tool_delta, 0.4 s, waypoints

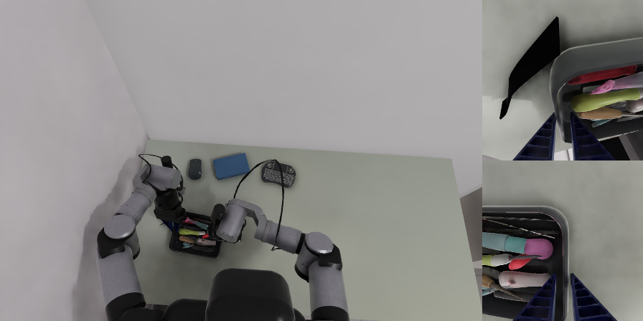R -61 1300 246, -17 98 4, 97 17 -19, 19. L -242 1303 285, 8 91 -40, 96 -18 -22, 19. Camera 1336, 1 91 40, 100 -1 0

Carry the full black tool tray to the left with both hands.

R501501500500500500502 L500498499500500499502
